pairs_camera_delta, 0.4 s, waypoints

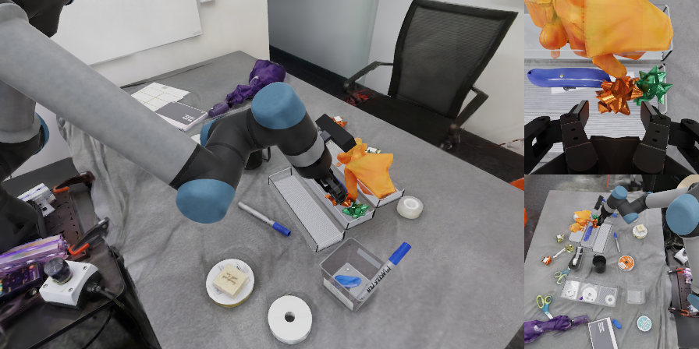R 156 32 682, 47 50 73, 42 60 -68, 58. Camera 604, -6 -73 -68

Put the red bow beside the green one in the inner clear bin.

position x=+20 y=+21 z=+31 rotation rx=+0.0 ry=+0.1 rz=+0.0 grip=+1
